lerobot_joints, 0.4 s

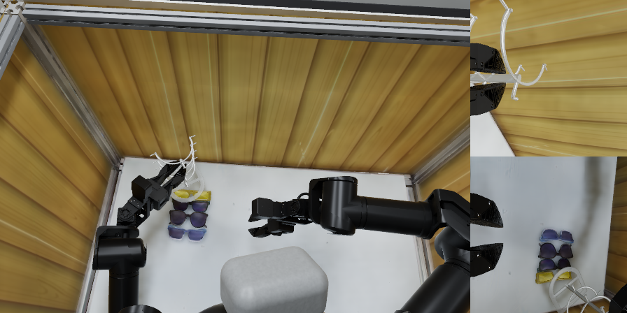R joints -90 -49 94 -132 -68 52 11, 338 -1 212, 8 53 -85, 100 -1 9, 22. L joints 7 16 14 -126 7 37 -40, 517 221 251, 82 -51 -25, -54 -84 -6, 11. Camera 41 60 1270, 45 -1 -89, 2 -100 1
{"right_j1.pos": -89.6, "right_j2.pos": -48.8, "right_j3.pos": 94.4, "right_j4.pos": -131.5, "right_j5.pos": -67.7, "right_j6.pos": 52.2, "right_j7.pos": 11.2, "right_grip.pos": 24, "left_j1.pos": 7.4, "left_j2.pos": 16.2, "left_j3.pos": 13.6, "left_j4.pos": -125.9, "left_j5.pos": 7.1, "left_j6.pos": 36.6, "left_j7.pos": -39.7, "left_grip.pos": 12}

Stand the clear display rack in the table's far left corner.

{"right_j1.pos": -89.6, "right_j2.pos": -48.8, "right_j3.pos": 94.4, "right_j4.pos": -131.5, "right_j5.pos": -67.7, "right_j6.pos": 52.2, "right_j7.pos": 11.2, "right_grip.pos": 25, "left_j1.pos": 9.3, "left_j2.pos": 13.8, "left_j3.pos": 16.7, "left_j4.pos": -127.9, "left_j5.pos": 7.1, "left_j6.pos": 38.6, "left_j7.pos": -31.3, "left_grip.pos": 0}
